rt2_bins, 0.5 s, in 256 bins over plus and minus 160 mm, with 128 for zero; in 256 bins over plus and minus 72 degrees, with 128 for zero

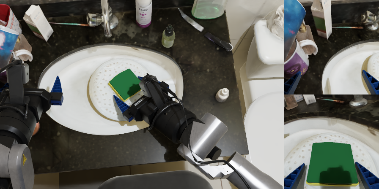R 424 -10 -17, 67 59 -46, 59 -79 -16, 88. L 436 221 97, 80 -11 -59, -12 -99 3, 101. Camera 122 -19 990, 27 -3 -96, -9 -100 0

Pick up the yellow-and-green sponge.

0 128 127 128 128 128 128 186 128 128 128 128 128 128 0
